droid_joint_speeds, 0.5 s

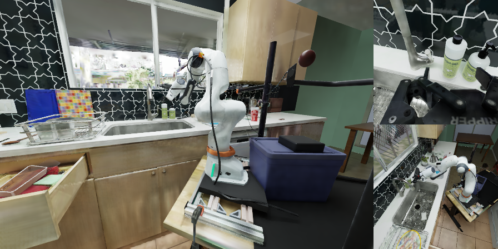R joints -57 18 10 -109 -72 192 -119, 610 -472 201, 73 -47 -51, -54 -84 0, 88. Camera -93 631 266, 39 -90 -22, -92 -40 0

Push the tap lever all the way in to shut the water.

[0.00, 0.00, 0.01, -0.02, 0.07, 0.00, -0.07, 0.00]
